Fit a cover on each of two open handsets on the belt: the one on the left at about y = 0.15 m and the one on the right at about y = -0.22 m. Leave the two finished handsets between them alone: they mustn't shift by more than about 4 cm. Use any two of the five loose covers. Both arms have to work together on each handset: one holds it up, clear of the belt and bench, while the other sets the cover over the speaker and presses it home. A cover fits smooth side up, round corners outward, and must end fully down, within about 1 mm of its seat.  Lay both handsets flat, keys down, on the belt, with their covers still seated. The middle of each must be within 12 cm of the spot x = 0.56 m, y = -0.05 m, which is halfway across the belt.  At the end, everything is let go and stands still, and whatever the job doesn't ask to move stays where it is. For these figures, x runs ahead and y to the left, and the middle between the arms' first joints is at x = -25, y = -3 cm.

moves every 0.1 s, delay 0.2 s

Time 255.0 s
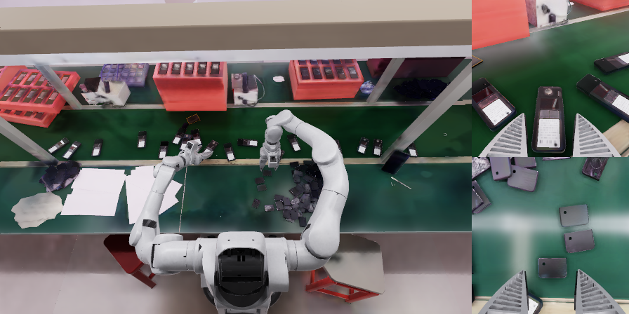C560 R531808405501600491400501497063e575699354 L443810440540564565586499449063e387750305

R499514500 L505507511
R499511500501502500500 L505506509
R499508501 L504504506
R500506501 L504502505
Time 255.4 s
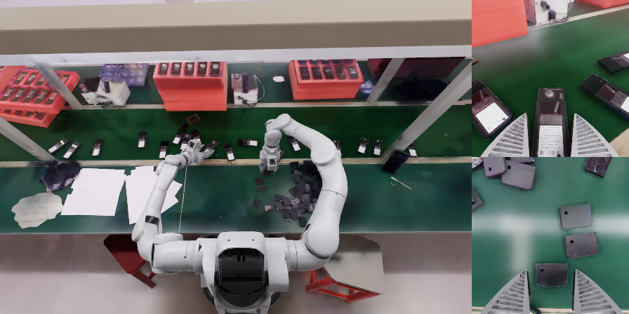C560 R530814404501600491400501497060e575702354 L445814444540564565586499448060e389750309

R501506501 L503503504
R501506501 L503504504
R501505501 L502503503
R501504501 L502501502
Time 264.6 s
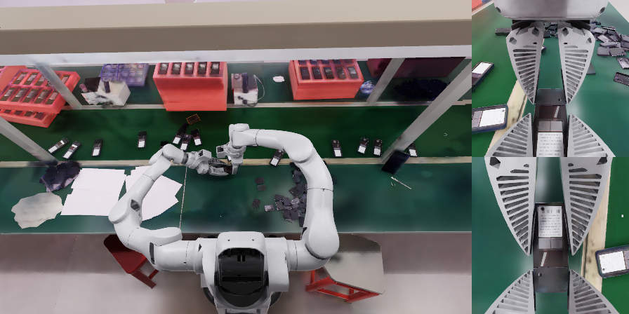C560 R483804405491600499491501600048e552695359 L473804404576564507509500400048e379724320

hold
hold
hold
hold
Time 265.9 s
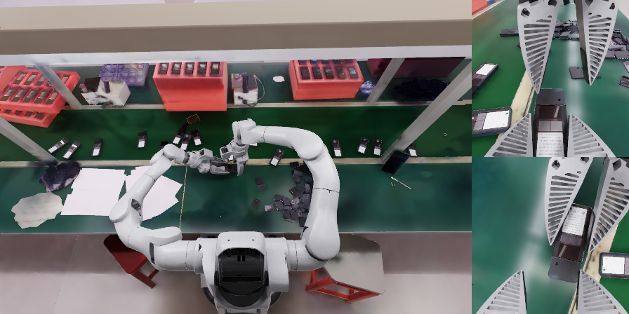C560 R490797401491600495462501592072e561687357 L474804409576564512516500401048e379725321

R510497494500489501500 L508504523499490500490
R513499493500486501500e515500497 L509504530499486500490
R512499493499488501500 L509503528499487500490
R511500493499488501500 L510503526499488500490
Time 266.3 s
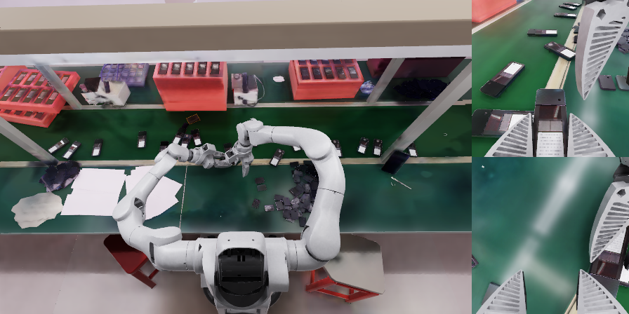C560 R494797399491599494444500583072e567685356 L477803421573563526534500406048e382726323

R513502492499486500500 L511504531500486500490
R511501492499488500500 L510503527500488500490
R511500493499487500500 L511504526499488500490
R513500493499485501500 L510504531499486500490
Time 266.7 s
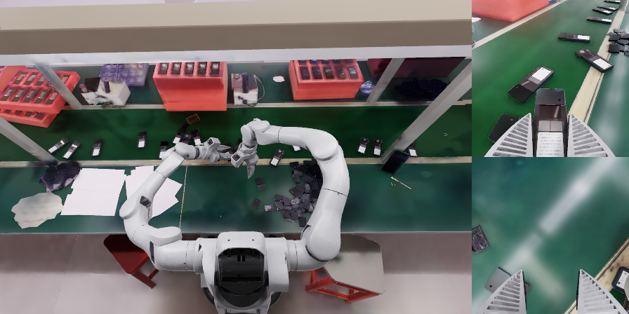C560 R498798396491599491431500572072e571686355 L481803433567563539550500413048e386731326

R511500494499488501500 L509503527499488500490e520517508
R512500494500488500500e505494497 L510503527499488500490e522518509
R514501493500486500500e504493498 L511508529499486500490
R510499496500487501500 L511507524499488500490
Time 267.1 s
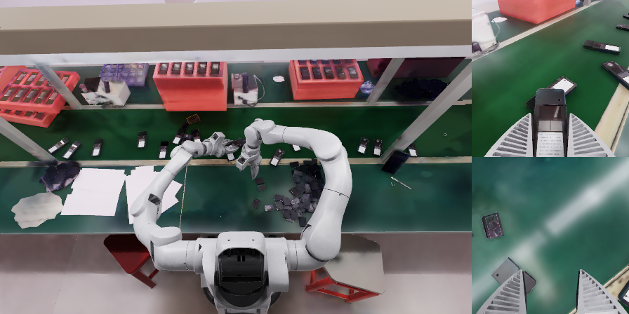C560 R504799393493599489419501558072e574686354 L484803445559563550565500424048e394736330

R509499496500487501500 L511505525499488500490
R512500495499486500500 L511504531500486500490
R511501494499488500500 L512502527500488500490
R512502493499488500500e501496499 L512503526499488500490
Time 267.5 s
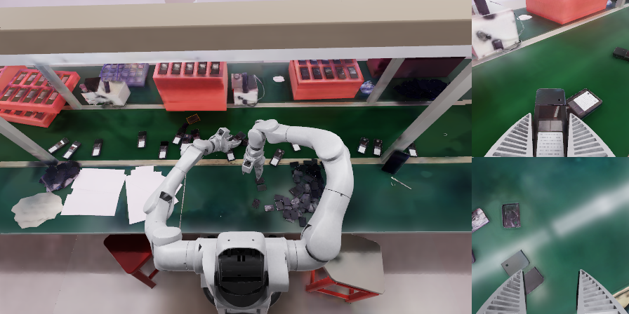C560 R508799391495599487408500540072e576685353 L488805457548563561578500438048e404740335

R513503492499486500500e501495499 L510503532499486500490
R510499496500487501500 L511502527500488500490
R510500495500487501500 L512503527500488500490
R512501495499487500500 L511505531501486500490
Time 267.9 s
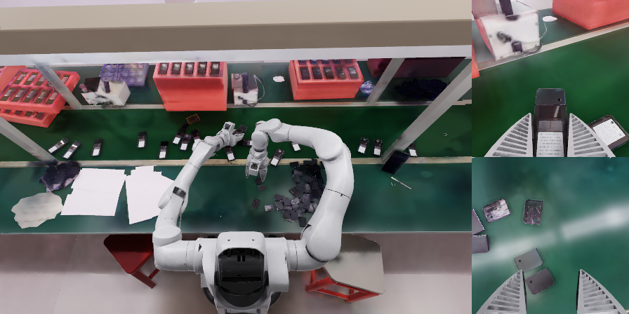C560 R512801388497599485403500523072e576685353 L492806468538563568588499452048e417742341

R510502495499488500500 L512504528501488500490
R510504494499488500500 L510509519500491500490
R509504493499488500500 L505512515500492501490
R508503494499489500500 L503513511500493501490
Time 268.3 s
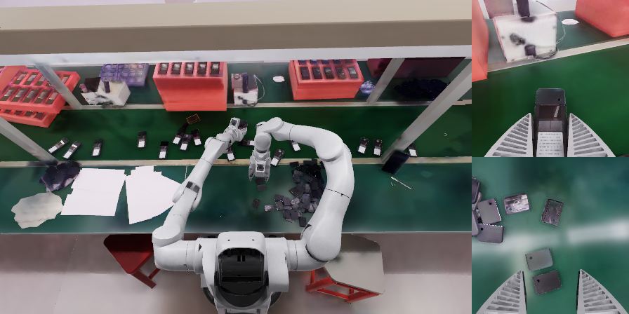C560 R517802386500599484400501505072e577686353 L495808478526563573595499468048e430739345

R504501496500493501500 L503509508501495501490
R503503497500493501500 L500508504
R503504497499491501500 L499508501
R503504496499492500500 L498509500
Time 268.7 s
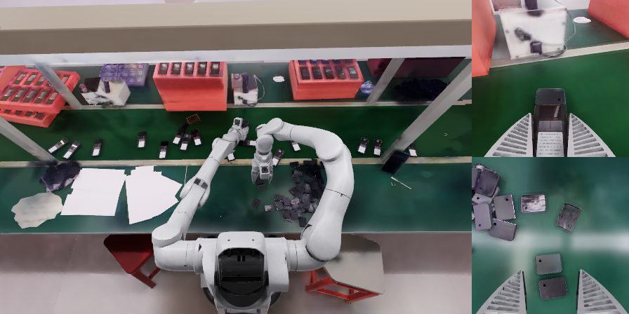C560 R521803384502599484400501493072e577687353 L497813481521563575597499474048e438736348

R501503497500494500500 L499507500
R499504499500497501500 L498504500
R497505499 L498503500
R498505499500499500500 L498503500
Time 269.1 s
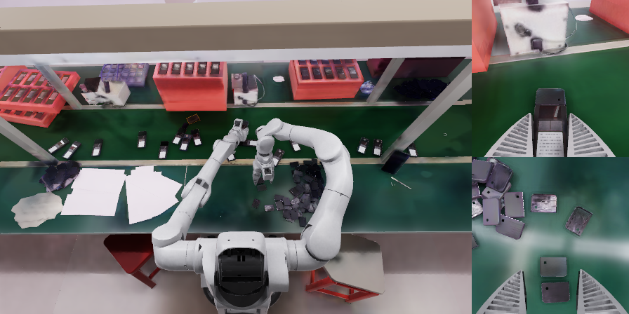C560 R522805383503599483401501484072e577689353 L496815481520563575597499475048e439736348

R498505500 L498504500
R497502501 L498502500
R497500501
R497499501
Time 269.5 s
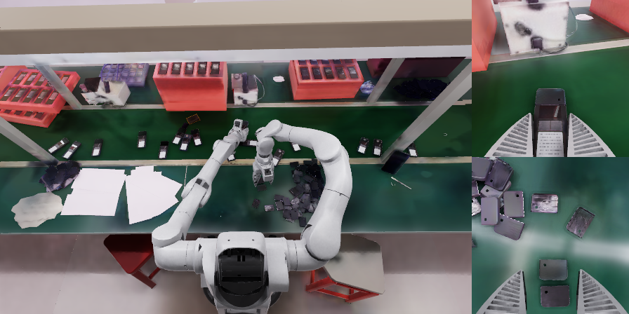C560 R522807383504598483401501483072e577690354 L496816481520563575597499475048e439736348

R498499501 L498502500
R498499501 L499502500
R498499501
hold
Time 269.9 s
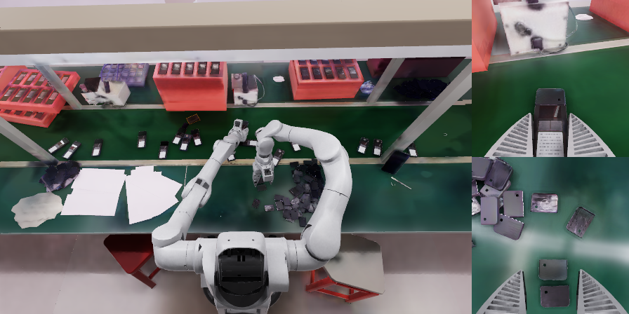C560 R522807383504599483401501483072e576690354 L496816481520562575597500475048e439736348

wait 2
R499505500500500500490
R499510499500501500490
R499515498500501500495
R500516498
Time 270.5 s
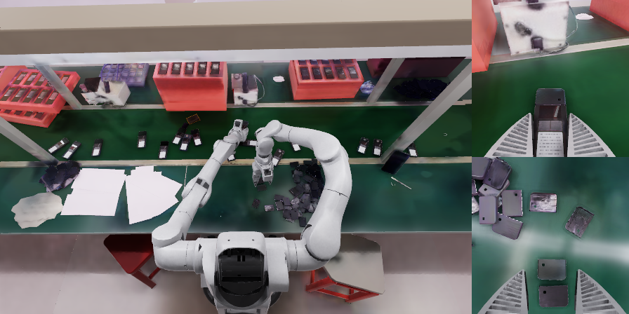C560 R521808383503599483401501483060e576691354 L496816482520562575597500475048e439735348

R500515497
R500512498500501500500
R500508499
R501507499
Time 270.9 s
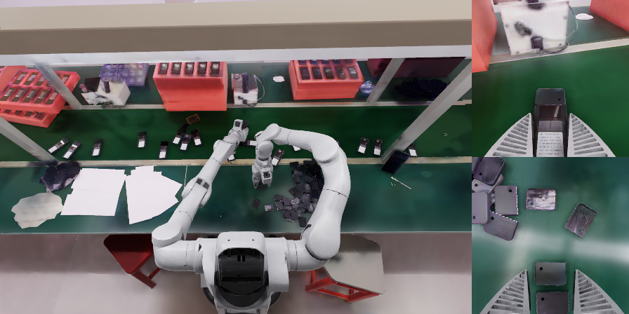C560 R521813382503599483401500484061e576694354 L496816482520563575597500475048e439735348

R501507499
R501507498
R501505499
R502505499
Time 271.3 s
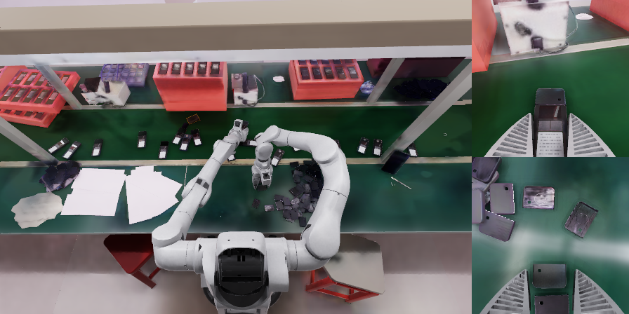C560 R521815382503599483401500484061e576695354 L496816482520563575597500475048e439735348

R502505500
R502505500
R502505500
R502504500
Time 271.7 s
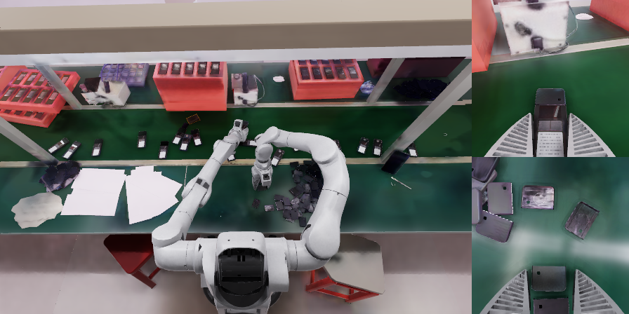C560 R521816381503599483401500484061e576695354 L496816482520563575597500475048e439735348

R502503500
R502502500
R502502500
R502501500
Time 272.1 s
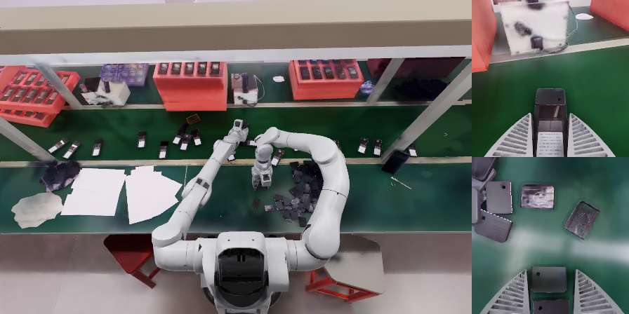C560 R521817381503599483401500484061e576696354 L496816482520563575597500475048e439735348

R502501500
R502501500
R502501500
R502501500
R502501500
R502501500
R502501500
R502501500
R502500500 L500500500500500500514
R502499500 L500500500500500500514
R502500500500501500477 L500500500500500500512
R502500500500501500476
R501500500500501500489
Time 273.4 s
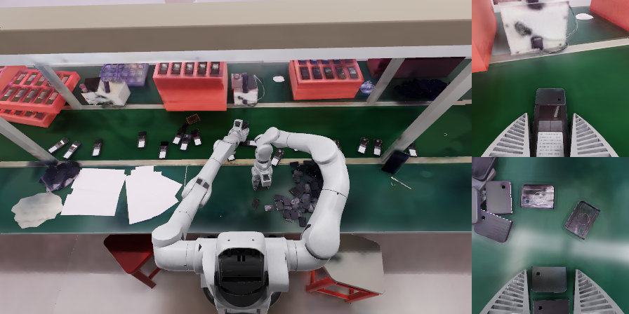C560 R521817381503599483401500484055e576696354 L496816482520563575597500475059e439735348

R501500500500500500492
R501500500500500500492
R501500500500500500492
R501493500
R501486500
R504481500500508499490
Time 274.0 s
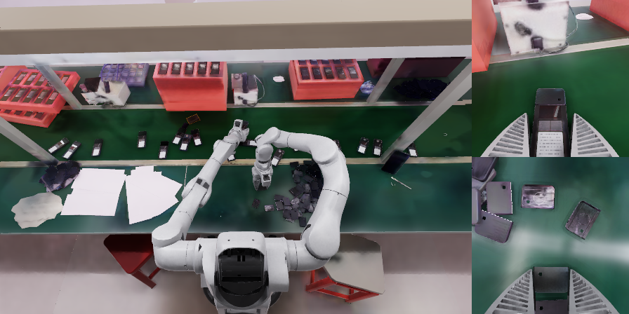C560 R521817381502599483401500484046e577695354 L496816482520563575597500475060e439735348

R508481500500515499490
R514483502501518500490 L498494495
R518485502501519500490 L497488490
R518488501500518500490 L499486479499501499513
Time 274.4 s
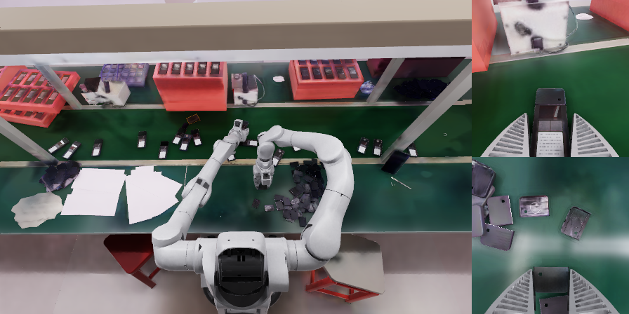C560 R523810380500598483400500500046e581691351 L496814481520562576597500474060e438737347

R516490502500516500490 L504486471498503499513
R514492501501513500490 L505488471499503500507
R513493501501512500490 L511494471499503500500
R513494500500512500490 L519499469499503500500
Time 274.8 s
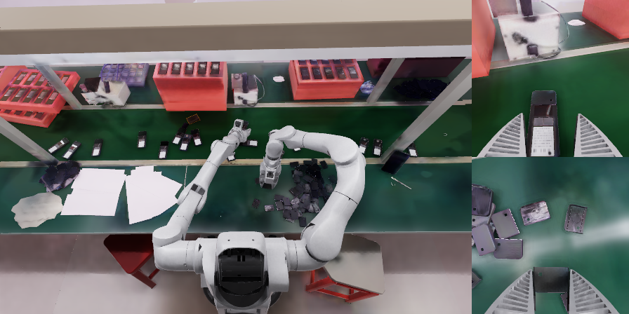C560 R529807380496598483402500522046e589687347 L498806473522562575596500471071e433745342

R514494500500513499490 L522500468498503500500
R510495501500509499490 L515502479
R509495501500508500490 L517502479499503499500
R512496499500511500490 L522501475499503499500
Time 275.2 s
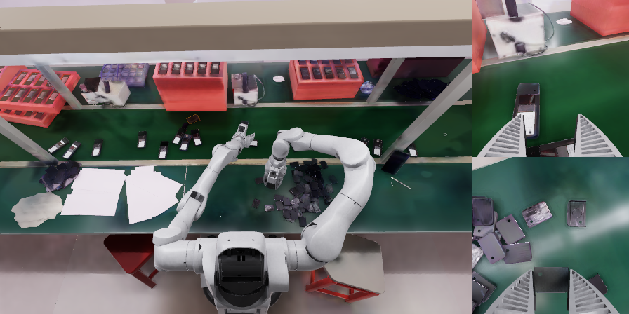C560 R533806380494599484407501536046e595685343 L505805463525563574595500468071e432750337

R515495499500513500490 L527502469499504500500
R509495500500508500490 L518503479
R509495501501508500490 L518503479499502499500
R512496499500511500490 L521502475499503499500
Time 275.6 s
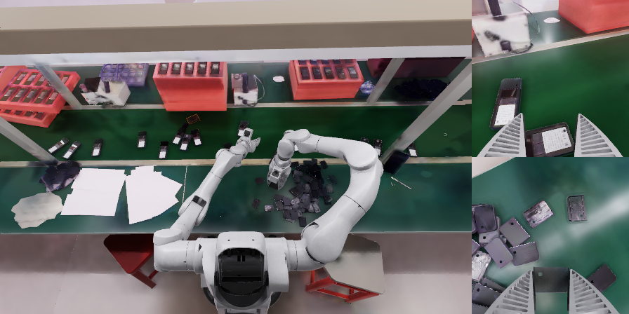C560 R537805379492598484412500547046e599684339 L511805456528563573593500464071e433754334

R513495500500514500490 L528502468499504499500
R508496501500509500490 L517502479
R509496500500508500490 L518502479499503500500
R512496498500511500490 L522501475499503500500
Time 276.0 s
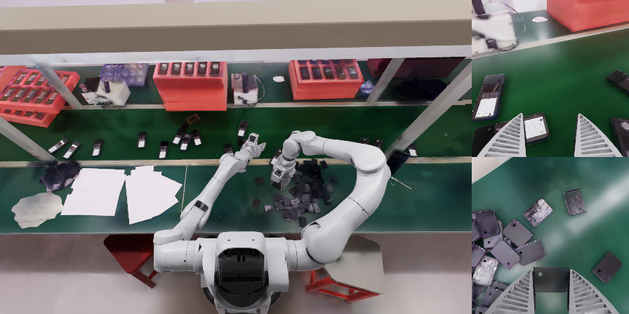C560 R541804379490599486420500559046e603683335 L520804446531563572592500461071e436757330

R514495499500513500490 L527501469499504500500
R508495500500508500490 L518502479499503500500
R509495500500508500490 L517502479499503499500
R512495498500511500490 L521501475499503499500
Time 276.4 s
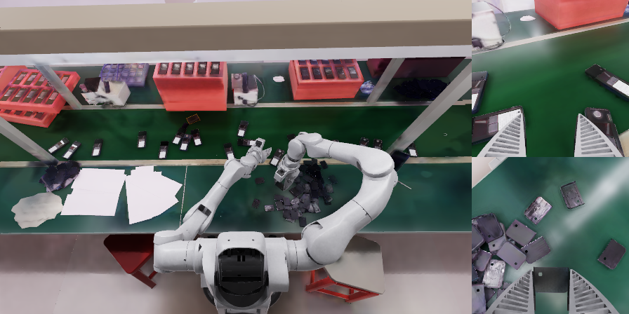C560 R545803379489599487427500569046e606683331 L527804439533563570590500457071e439759327

R514495499500513500490 L527502469498504500500
R508496500500508500490 L518502479
R509496500500510500490 L516504481499502499500
R512495498500512500490 L517507480499502500500e499502497
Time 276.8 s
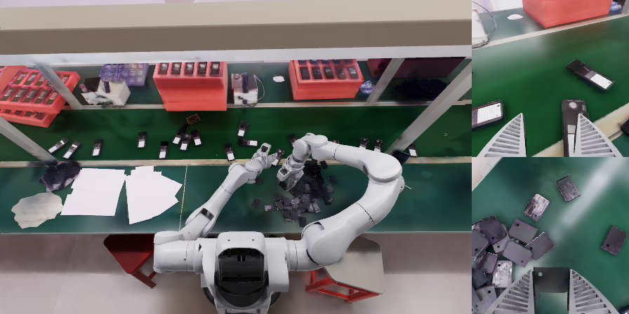C560 R549802378487599489438500578046e610683326 L536804430536564568588500453071e441761325

R513495499500512500490 L517507480499502500500e499501499
R507495500500507501490 L506503492
R509496499500509500490 L501505498
R511496498500512500490 L501508499
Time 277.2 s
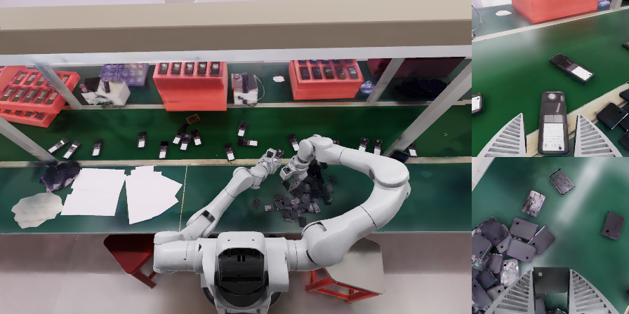C560 R553800378486599491449500586046e613683321 L541806423538564567587500451071e442762324

R511495499500512500490 L500510499
R507495500501507501490 L499507499
R506496500500506501490 L498504499
R506497500500506500490 L499503499e494499502
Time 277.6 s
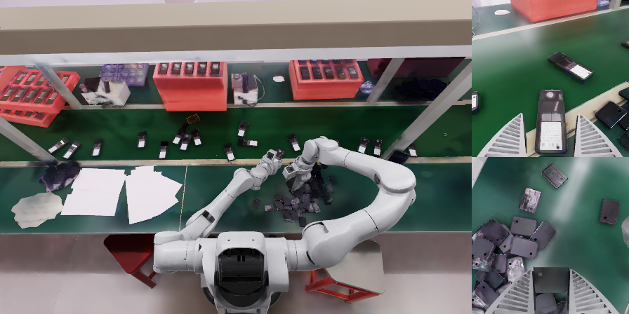C560 R557800377485599493460501592046e615683317 L542808423538564567587499451071e442762324

R506497499500507500490 L499502500e494498503
R505497499500506500490 L498500502
R504497500500505500490
R504498499500505500490
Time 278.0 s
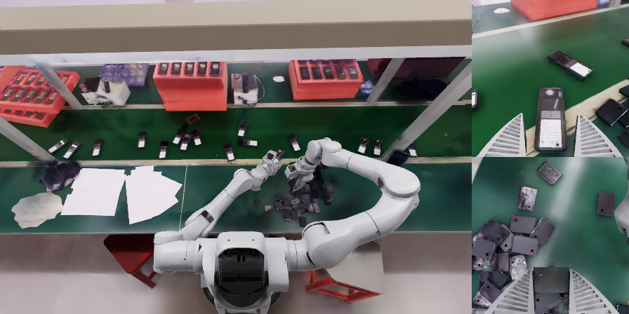C560 R560799377484599494468500595046e616684314 L542809423538564567587500451071e441762324

R504498499500505501490
R502498500500503501490
hold
hold
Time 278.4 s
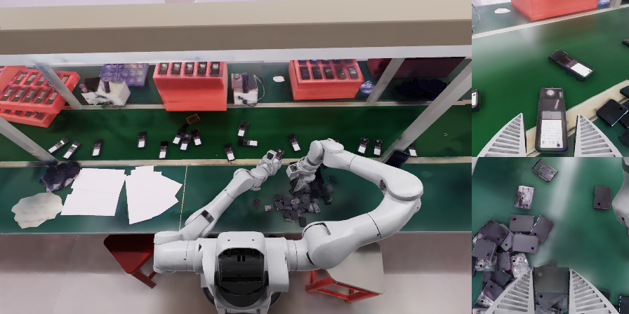C560 R561798377484599495473500596046e617685312 L542809423538564566587500451071e441762324

hold
hold
hold
L503504503500501500490
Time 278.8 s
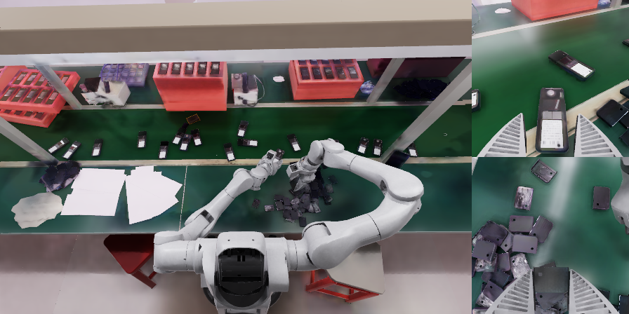C560 R561798377483599495473500596046e617685312 L541809423538564567587499451071e441761325

L505508506500501500490
L505509510501500500495
L504508511
L504506509
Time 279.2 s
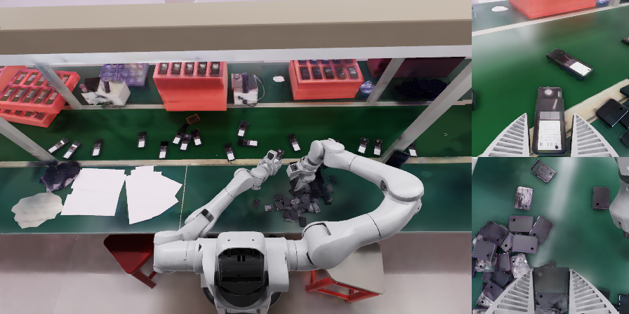C560 R561798377483599495473500596046e617685312 L543812425538564566587499450060e441760326

L504504508
L504503507
L503502505
L503502505
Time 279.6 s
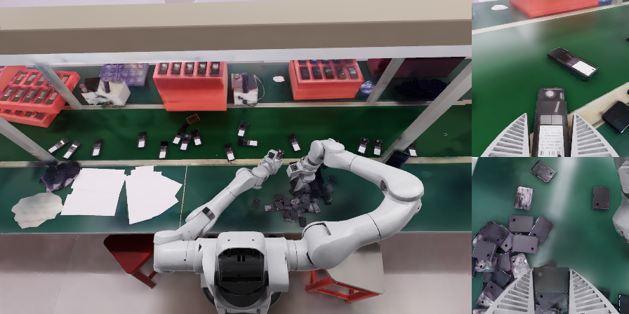C560 R561798377483599495473500596046e617685312 L544814427538564566587499451060e442759327

L503502505
L503502505
L503501504
L502500502
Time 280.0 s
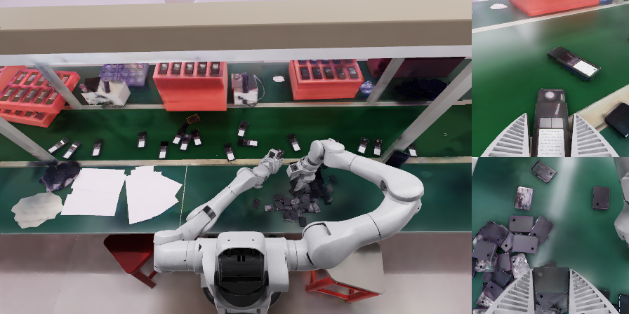C560 R561798377483599495473500596046e617685312 L545816429538564566587499451060e443758328

L501498501
hold
hold
hold
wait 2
